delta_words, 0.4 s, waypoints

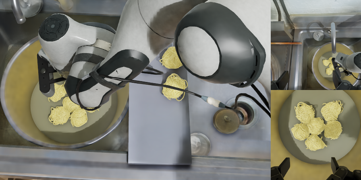R -144 1033 428, 7 100 1, -17 0 99, 86. L -359 565 399, 1 89 46, 100 2 -6, 90. Camera 950, 0 92 38, 100 0 0

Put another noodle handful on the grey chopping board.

R left 6 down 38 away 2 tipnear 1 ccw 3 tipright 1 open 1 L open 1
